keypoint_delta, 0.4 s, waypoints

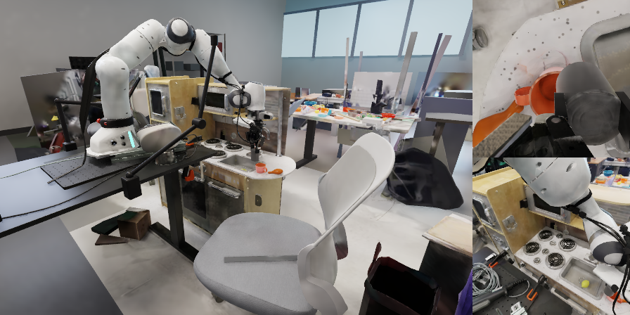R 98 432 1220, -2 100 -3, -55 1 83, 37. Camera 557, 0 36 93, 100 0 0

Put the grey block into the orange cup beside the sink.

R528505495484500537524499474
